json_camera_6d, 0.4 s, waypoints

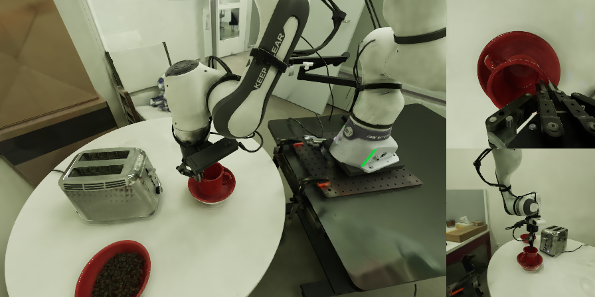R -75 92 612, 2 75 67, -77 43 -46, 4. Camera 584, 0 -75 -66
{"arm": {"position": [-0.075, 0.092, 0.612], "rotation": [0.632, 0.504, -0.589, -0.775, 0.434, -0.459], "gripper": 0.004}}

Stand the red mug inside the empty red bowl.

{"arm": {"position": [-0.082, 0.112, 0.632], "rotation": [0.630, 0.509, -0.587, -0.776, 0.436, -0.455], "gripper": 0.000}}
